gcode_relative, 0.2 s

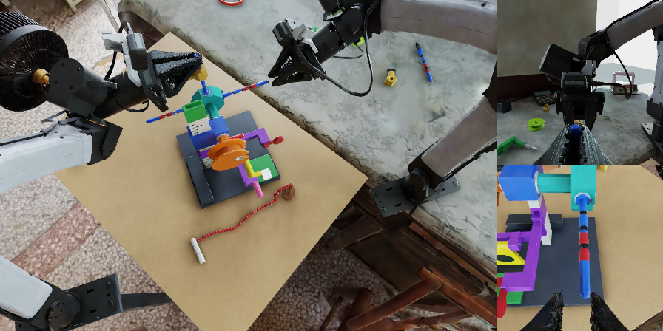R 290 -157 176, -3 86 -50, 100 3 -2, 21. L 292 -2 286, 2 -98 18, -100 -2 1, 8. Camera -83 15 709, 36 -10 -93, -32 -95 -2

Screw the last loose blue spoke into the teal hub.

T1 G91 G1 X4.3 Y-20.2 Z-0.7 A-1.6 B0.2 C-1.9 S29.7
T2 G91 G1 X0.0 Y0.0 Z0.0 A0.0 B0.1 C0.2 S3.8
